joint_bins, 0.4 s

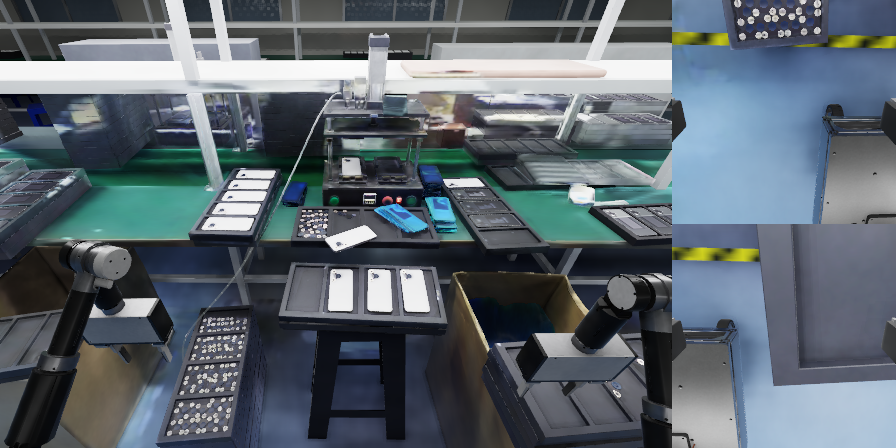R joints 120 -75 -84 -106 16 135 -2, 468 -411 39, 4 0 -100, 1 -100 0, 82. L joints -112 -88 102 -111 -11 131 -18, 538 409 41, 1 -3 -100, 0 -100 3, 82. Torso joints 492. Base. Head 0 36. Camera 141 -2 672, 82 0 -58, 0 -100 0

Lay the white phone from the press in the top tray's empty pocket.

128 128 128 128 128 128 128 255 126 126 140 136 140 111 114 255 128 128 128 128 128 128
